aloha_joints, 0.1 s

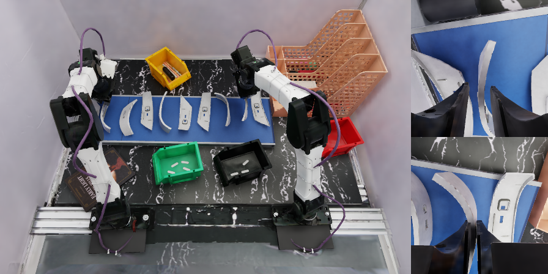R joints 24 119 100 -46 14 10, 449 -143 109, 49 -6 -87, 16 -97 16, 3. L joints 12 119 98 -46 0 25, 449 418 81, 38 9 -92, -18 -97 -17, 24. Camera -203 36 946, 49 -2 -87, -2 -100 1
[0.218, 2.086, 1.711, -0.800, -0.009, 0.432, 0.27, 0.419, 2.078, 1.751, -0.799, 0.242, 0.170, 0.04]

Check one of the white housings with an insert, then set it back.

[0.225, 2.107, 1.705, -0.788, 0.007, 0.436, 0.28, 0.455, 2.017, 1.830, -0.944, 0.345, 0.206, 0.00]
